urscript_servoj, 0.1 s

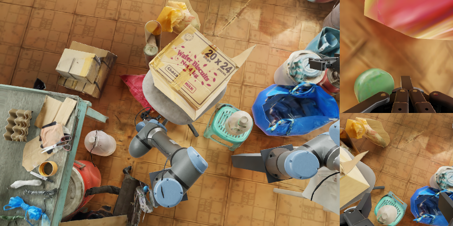R joints -73 -53 -111 -77 82 15, 371 -346 1246, 49 0 -87, -1 -100 0, 87. L joints -54 -233 -34 -7 59 11, 455 271 23, 27 -45 -85, 34 -78 53, 0. Camera 148 244 2105, 16 -3 -99, -20 -98 0
servoj([-1.2702, -0.9285, -1.9453, -1.3404, 1.4251, 0.2589]) # right
rq_move(1) # right
servoj([-0.9364, -4.0728, -0.5854, -0.1146, 1.0229, 0.1974]) # left
rq_move(255) # left

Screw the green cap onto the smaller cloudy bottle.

servoj([-0.9375, -4.0517, -0.6161, -0.0918, 1.0683, 0.1943]) # left
